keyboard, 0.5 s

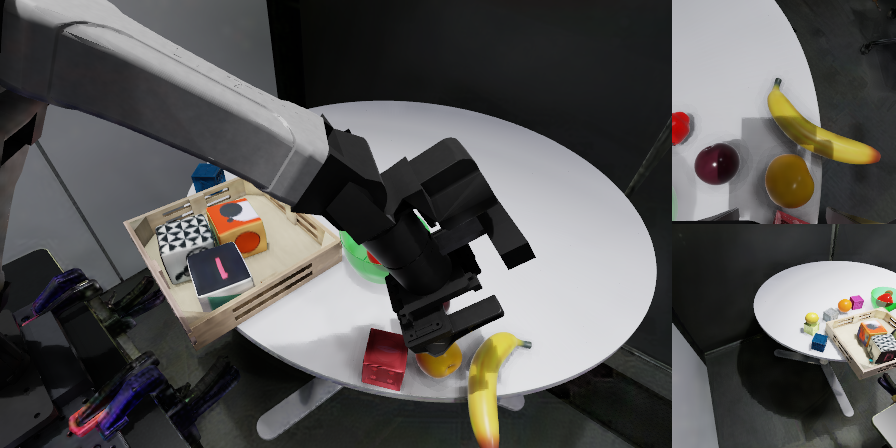R 112 388 258, 58 81 6, 9 1 -100, 74. Camera 484, 0 65 76, 100 0 0

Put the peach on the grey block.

> d1
